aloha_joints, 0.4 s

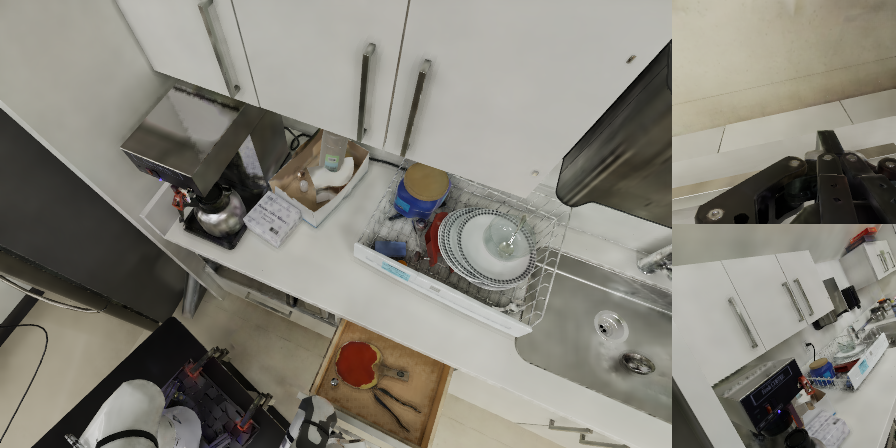R joints -77 47 19 -138 15 185 -82, 270 -346 -114, 19 8 -98, -4 100 7, 0. Camera 338 -293 1185, 34 29 -89, 64 -77 -1
[-1.337, 0.817, 0.331, -2.402, 0.260, 3.236, -1.429, 0.00]

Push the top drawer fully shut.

[-1.173, 0.890, 0.341, -2.282, 0.283, 3.257, -1.348, 0.00]
